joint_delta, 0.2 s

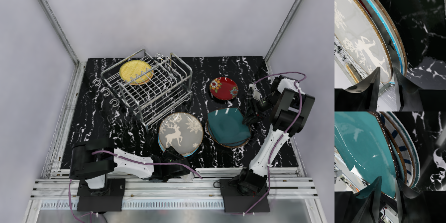R joints -26 126 92 -80 -34 -39, 298 -359 65, -8 64 -76, 8 -76 -65, 19. L joints -84 98 41 -2 -36 46, 157 3 46, 64 -35 -69, -60 34 -73, 21. Camera -169 11 963, 50 1 -86, 0 -100 -1

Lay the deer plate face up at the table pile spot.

R494490511515516494501 L507525516502501503499
